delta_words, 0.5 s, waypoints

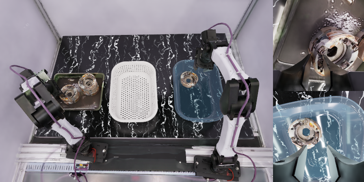R 297 853 589, 6 91 40, 98 1 -18, 41. L -449 916 477, 9 89 45, 84 -31 45, 26. Camera 973, -4 88 48, 100 4 0

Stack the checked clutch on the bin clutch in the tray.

R near 1 tipaway 0 open 1 L down 11 near 4 tipnear 1 open 15
